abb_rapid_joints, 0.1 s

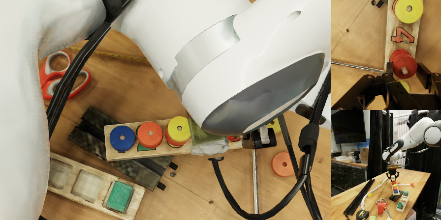R joints 7 32 -20 -93 9 117 26, 646 -113 61, -12 -2 -99, 65 75 -9, 36. Camera 461 -134 677, 20 17 -96, 64 -76 0
MoveAbsJ [7.1,32.2,-19.6,-92.6,9.4,116.6,25.9], vmax, fine, tool0;
g_MoveTo 35.5;

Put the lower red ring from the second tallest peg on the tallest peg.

MoveAbsJ [6.9,32.2,-19.5,-92.5,9.8,116.2,25.5], vmax, fine, tool0;
g_MoveTo 22.5;
